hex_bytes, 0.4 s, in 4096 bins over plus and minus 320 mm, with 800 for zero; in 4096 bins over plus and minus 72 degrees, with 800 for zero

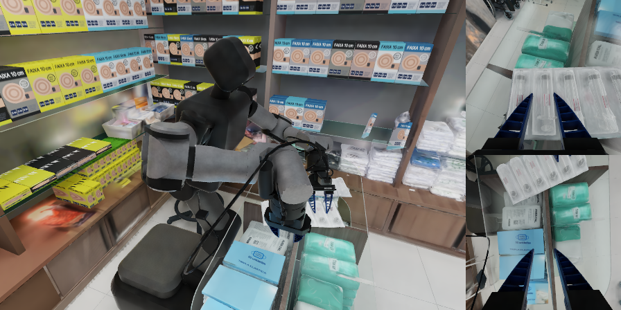R 156 564 523, 14 95 28, 91 -1 -42, 42. L 351 675 769, -1 77 -64, -100 0 2, 43. Camera 693, 0 48 88, 100 0 0

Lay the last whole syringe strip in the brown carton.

8008008008008008009537F380180B800800800FFF
